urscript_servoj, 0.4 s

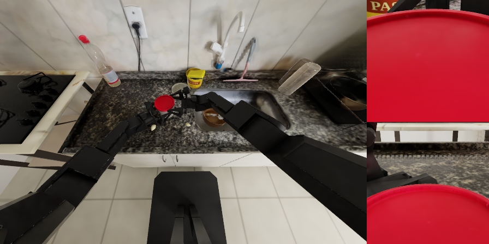R joints -43 8 50 -46 -14 58 -26, 585 92 88, 2 100 -3, 100 -2 -1, 99. L joints 15 -28 -28 75 24 -33 10, 579 126 47, 64 -77 -10, -77 -64 -1, 87. Torso joints 20. Base. Camera 219 24 520, 50 0 -87, -1 -100 0
servoj([-0.7533, 0.1311, 0.8786, -0.7961, -0.2390, 1.0164, -0.4497]) # right
rq_move(3) # right
servoj([0.2542, -0.4921, -0.4945, 1.3021, 0.4106, -0.5718, 0.1739]) # left
rq_move(33) # left
set_torso([0.020])
set_base([0.000, 0.000, 0.0000])

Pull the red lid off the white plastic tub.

servoj([-0.7532, 0.1425, 0.8562, -0.8882, -0.3132, 1.0395, -0.3700]) # right
rq_move(16) # right
servoj([0.2546, -0.4918, -0.4947, 1.3021, 0.4105, -0.5749, 0.1732]) # left
rq_move(136) # left
set_base([0.000, 0.000, 0.0005])
